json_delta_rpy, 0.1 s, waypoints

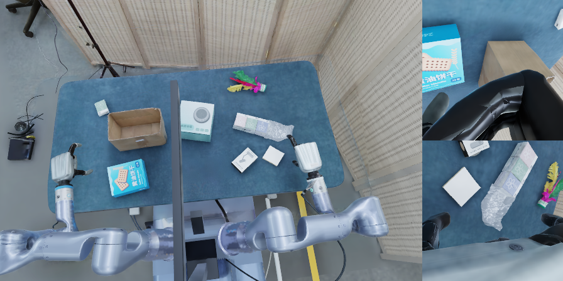R 306 -381 231, 50 25 -83, 81 23 55, 99, tips -1 79 128, -6 167 129, -18 82 83, -34 84 72, -50 83 64. L 340 448 205, 46 -47 -75, 89 29 36, 97, tips 0 75 132, 13 162 139, 23 81 92, 35 84 69, 52 85 62. Camera 0 -44 1230, 35 -2 -94, -8 -100 -1

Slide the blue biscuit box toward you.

{"left": {"position": {"x": 1.4, "y": -11.1, "z": -9.5}, "rotation": {"roll": -4.4, "pitch": 7.4, "yaw": 3.2}, "grip": 0.91}}
